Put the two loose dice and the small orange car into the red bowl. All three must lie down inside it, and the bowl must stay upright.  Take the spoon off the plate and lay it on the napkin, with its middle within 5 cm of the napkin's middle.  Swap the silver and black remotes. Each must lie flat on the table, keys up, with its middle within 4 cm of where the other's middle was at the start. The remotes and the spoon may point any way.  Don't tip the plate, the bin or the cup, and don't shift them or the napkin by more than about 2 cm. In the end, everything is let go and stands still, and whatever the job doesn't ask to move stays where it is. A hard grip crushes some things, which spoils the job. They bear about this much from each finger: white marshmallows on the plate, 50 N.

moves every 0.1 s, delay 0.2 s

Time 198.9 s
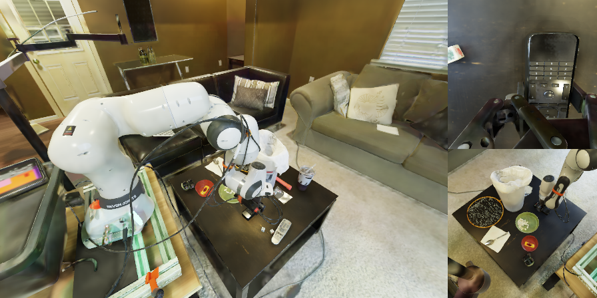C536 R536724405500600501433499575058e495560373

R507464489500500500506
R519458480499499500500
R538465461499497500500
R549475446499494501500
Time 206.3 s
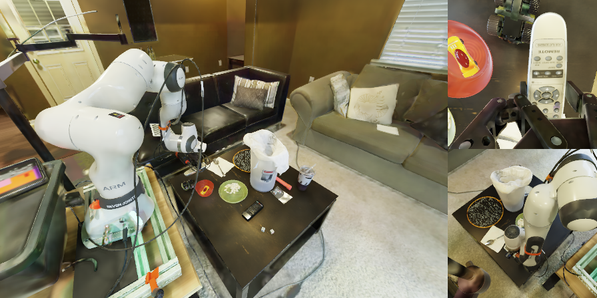C536 R444704476501600503438498578048e435541424

R477546520497503500490
R491548509498503500490
R498547502498503500490
R499537498498502500490
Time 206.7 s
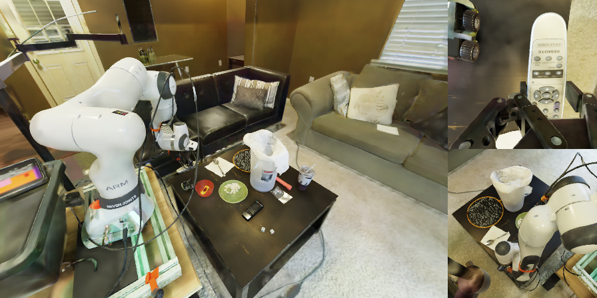C536 R431711487500600502439498579048e425550426

R497527496498502500490
R496516497498502501490
R496507498498502501490
R496502498498503501490
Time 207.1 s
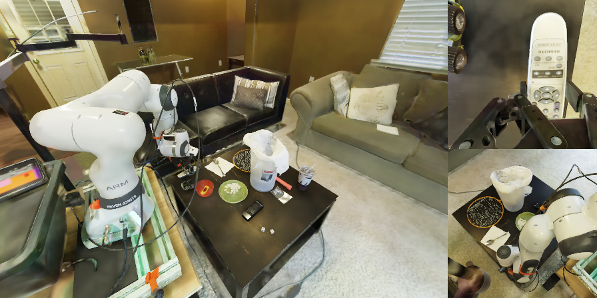C536 R431722486501600502439499579048e424561426

R496500497498503501490
R496500495497503501490
R496500494497502501490
R496500495497502501490
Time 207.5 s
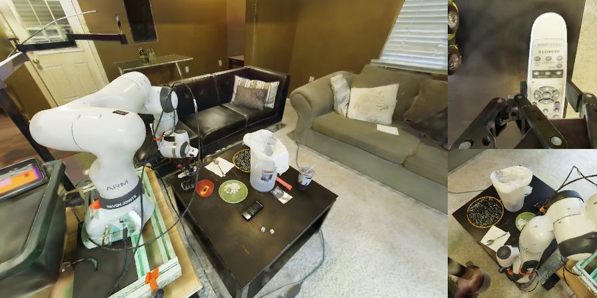C536 R431723487501600503439498579048e424562426

R497500497
R498499498
R498499499
hold
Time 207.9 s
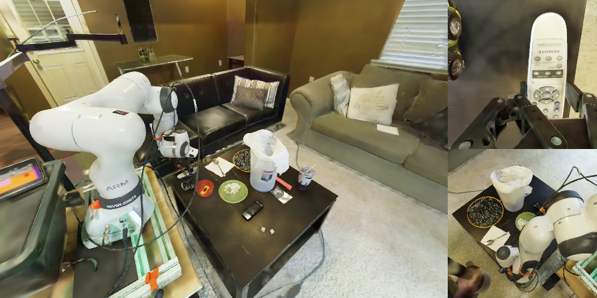C536 R430723486501600501441500580048e424562426

hold
hold
hold
hold
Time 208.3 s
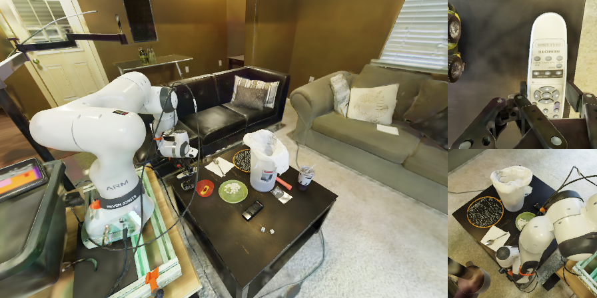C536 R430723486500600500441500581048e424562426

R501498500500500500520
R501498500500500500520
R500483496500500500520
R500468492500500500512
R506445480500500500471
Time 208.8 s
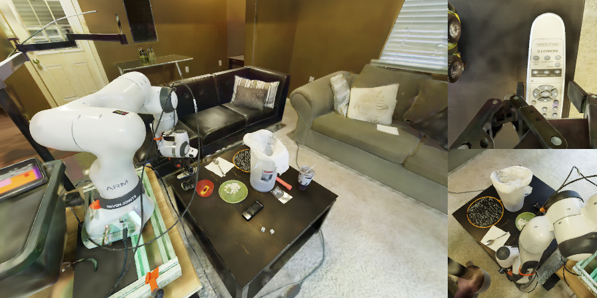C536 R430723486500600500441500581061e424561426

R512425468500500500468
R531433453500501500472
R549446440500502500482
R564469431500501500492
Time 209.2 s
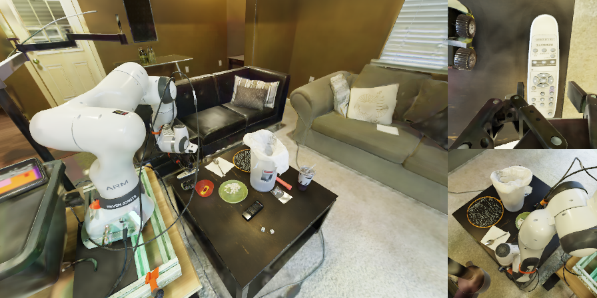C536 R432709484501600501442500582045e427549426

R571486428500501500500
R571496430500501500500
R568499434501501500500
R566498437
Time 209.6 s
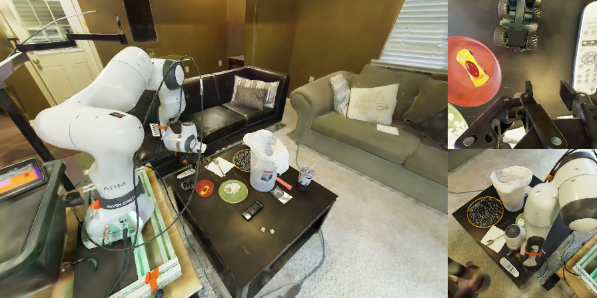C536 R453703465501600499446501584037e440537422

R565497439502500500500
R566496440502501500500
R568496441
R569496441502501500500
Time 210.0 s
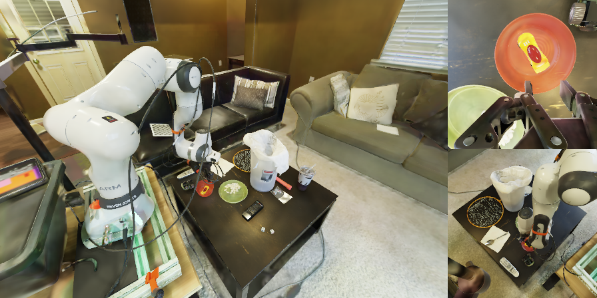C536 R472705449500600498449502586037e455537416

R569496440
R568496439502501499500
R567495439
R567495440502501499500
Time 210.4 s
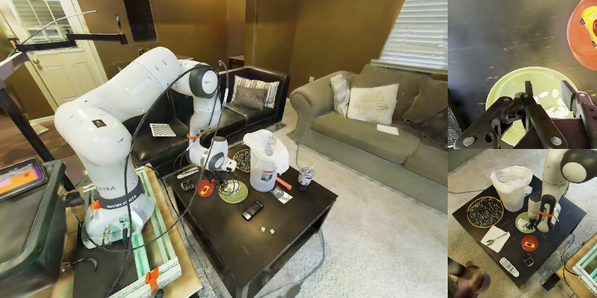C536 R493705431500600498452501588037e472537405

R568496442
R570497442502500499500
R570498442502500500500
R569499443502501500500
